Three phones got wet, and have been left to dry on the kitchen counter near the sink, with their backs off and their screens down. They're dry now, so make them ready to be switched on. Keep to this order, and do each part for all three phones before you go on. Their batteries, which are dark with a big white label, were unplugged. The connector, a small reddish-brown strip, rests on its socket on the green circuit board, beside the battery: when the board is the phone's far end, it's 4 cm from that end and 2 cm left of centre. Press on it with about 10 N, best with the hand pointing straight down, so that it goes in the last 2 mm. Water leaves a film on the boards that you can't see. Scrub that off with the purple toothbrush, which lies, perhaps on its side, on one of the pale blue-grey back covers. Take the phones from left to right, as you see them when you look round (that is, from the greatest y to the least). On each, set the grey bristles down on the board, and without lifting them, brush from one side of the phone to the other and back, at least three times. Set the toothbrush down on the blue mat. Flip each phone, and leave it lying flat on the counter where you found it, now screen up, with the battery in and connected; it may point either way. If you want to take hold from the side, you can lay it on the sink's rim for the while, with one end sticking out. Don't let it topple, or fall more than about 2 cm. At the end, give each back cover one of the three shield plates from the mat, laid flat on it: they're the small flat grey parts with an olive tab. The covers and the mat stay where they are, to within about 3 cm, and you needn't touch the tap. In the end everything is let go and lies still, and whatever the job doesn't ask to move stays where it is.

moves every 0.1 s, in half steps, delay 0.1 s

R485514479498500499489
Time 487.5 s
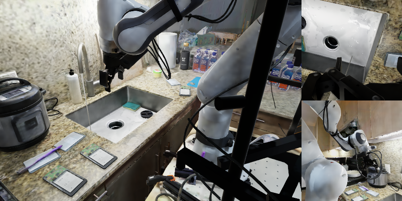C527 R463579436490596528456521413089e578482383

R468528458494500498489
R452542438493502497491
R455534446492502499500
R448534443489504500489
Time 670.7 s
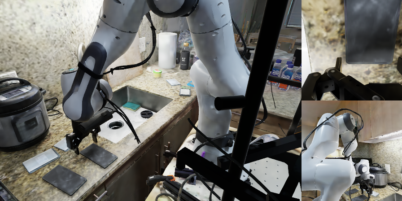C527 R432642413500600500442500419089e509493390

hold
hold
hold
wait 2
R501504503
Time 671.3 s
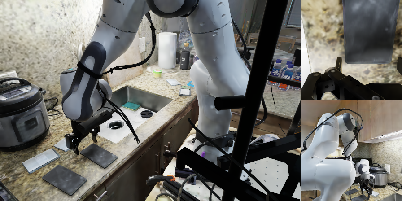C527 R432641413500600500442500419089e509493390

R501456503
R499410502
R498412499
R502428490
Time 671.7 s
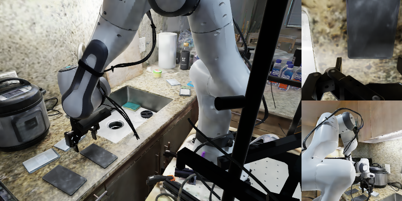C527 R431637414502600503441503419089e511492390

R509456489494500504500
R515480491
R517494492
R517496492
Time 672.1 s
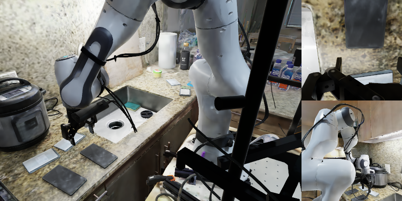C527 R430631414500600501441501419089e515488392

R514494493
R507492494
R503492499
R497494501
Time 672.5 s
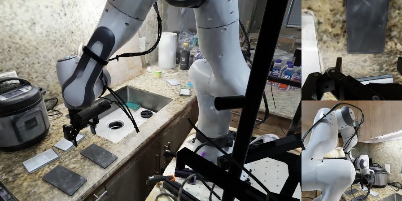C527 R432631413501600500441501419089e517488393

R497498503
R495502502
R497504503
R497504501
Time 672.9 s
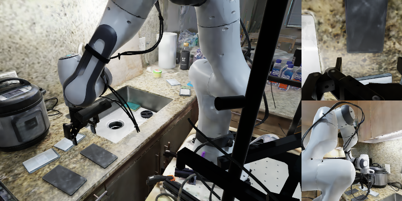C527 R432630413500600500441500419089e518487393

R497504501
R497504501
R497504501
R497504501
R497504501
R497504501
R497504501
R497504501
R497502501
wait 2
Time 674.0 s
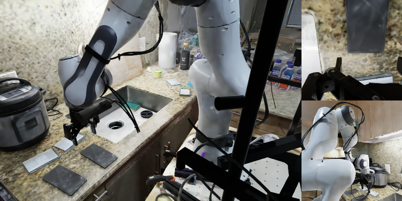C527 R432630413500600500441500419089e517487393

R496500498
R496500498
R497500503e497502501
R498500519498502499500e495502507
R501500539499506497500e494502515
R504502567499510497500e492502525
R510502595499516497500e490502535
R517502618499518497500e489502545
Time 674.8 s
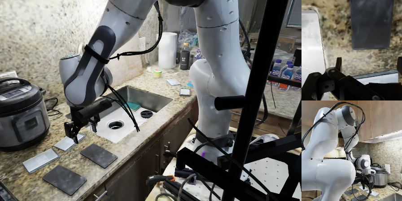C527 R432630418500600501439500421089e516488395

R527502637499522497500e492502555
R536504652499524497500e495502563
R546504663499528497500e496504570
R558504675499530497500e501504574
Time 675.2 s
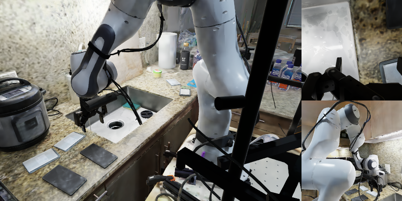C527 R436631438501600501430501429089e515488402

R572504683499532497500e507504581
R588504687496534498500e512504583
R602504689496536498500e520504587
R618502687496538498500e528504588
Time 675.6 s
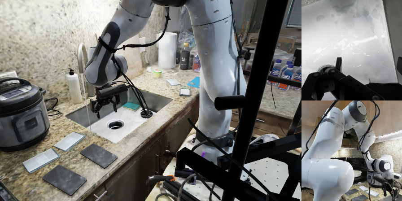C527 R447632466501600501419502442089e516489413

R633502683496538498500e537504587
R648502674496538498500e547504585
R661500664496540498500e554504582
R673500651496540500500e560504578
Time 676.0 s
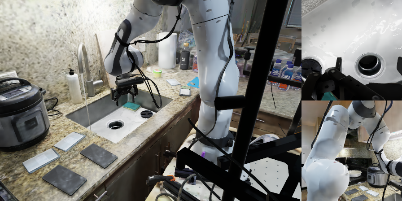C527 R468633495502600501409502459089e521489426

R680498639497538501500e567504572
R686498625497538501500e572502565
R688498610497536501500e575504558
R686498594497536501500e577504550
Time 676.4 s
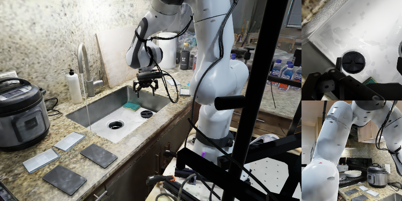C527 R496633517502600501402502479089e531490437

R682496579497534501500e575504543
R674496565497532501500e574504536
R665496551497530503500e571502528
R653496539497526503500e567502522
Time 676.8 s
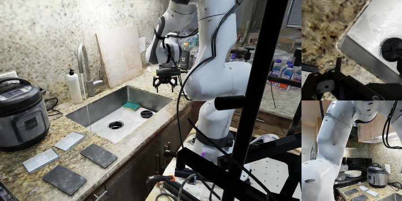C527 R525632530501600501400501497089e542490443

R638496528497522503500e561502515
R618496520497520501500e554502512
R595496512497516501500e545500506
R571496506497512501500e535500504
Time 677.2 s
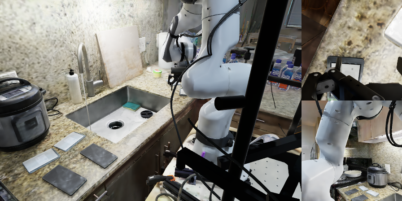C527 R546632535501600501400500510089e550490446

R547496502497508501500e523500501
R524496499e514500502
R509496499
R503496499
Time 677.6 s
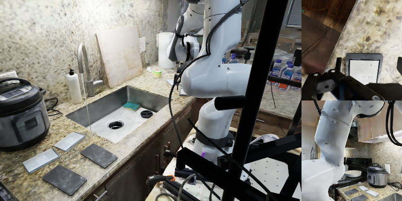C527 R554632536500600501401500514089e554490446

R503496499
R505496498
R508498497
R506498496
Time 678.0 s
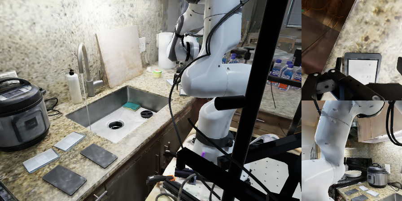C527 R553632536500600501401500514089e554490446

R506498496
hold
hold
hold
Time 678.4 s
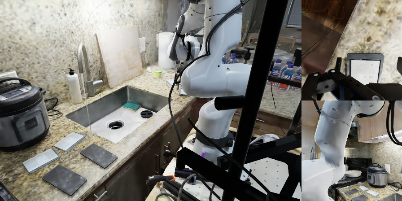C527 R554632536500600500401500514089e554490446

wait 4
R499516502
R500530504
R500534504
R501538509
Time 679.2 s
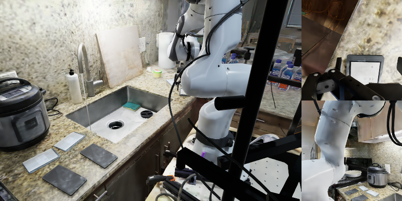C527 R554633535500600499401500514089e554491447

R501536513
R501532513
R501526513
R500522511
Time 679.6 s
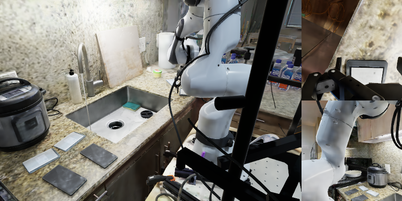C527 R554638535500600498401501514089e554493450

R501520509
R501518509
R501518509
R501518507
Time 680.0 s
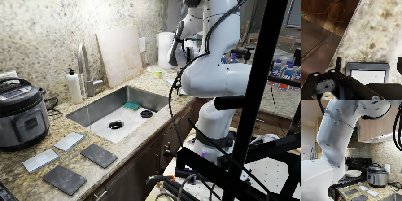C527 R554640535500600498401501514089e554494452

R501514507
R501510509
R501508509
R501504509
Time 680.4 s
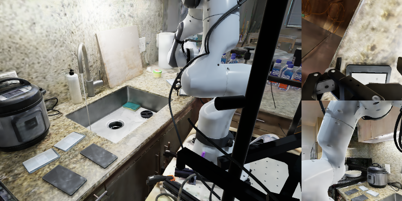C527 R554642535500600498401501514089e554495453

R501504509
R501504509
R499504506
R501504503
